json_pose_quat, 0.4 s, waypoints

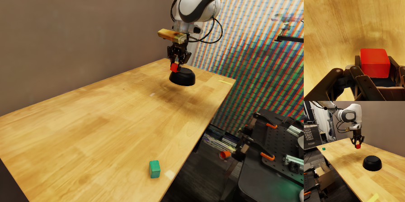R 639 24 133, 0 -1 -100, 99 -17 0, 40. Camera 262 699 394, 50 -68 -53, -76 -65 11
{"arm": {"position": [0.639, 0.024, 0.133], "rotation": [0.003, 0.765, 0.644, -0.005], "gripper": 0.040}}

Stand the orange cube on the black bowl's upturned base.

{"arm": {"position": [0.663, -0.105, 0.120], "rotation": [0.000, 0.886, 0.463, 0.000], "gripper": 0.000}}
